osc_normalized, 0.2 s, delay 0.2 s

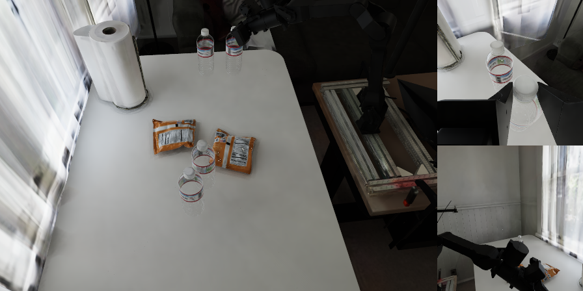R 430 -329 207, 66 -51 -55, -61 -79 0, 23. Camera 597 693 848, -6 -62 -78, -99 10 0

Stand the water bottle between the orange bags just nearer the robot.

[0.004, 0.009, 0.003, 0.000, 0.002, -0.004, 0.80]
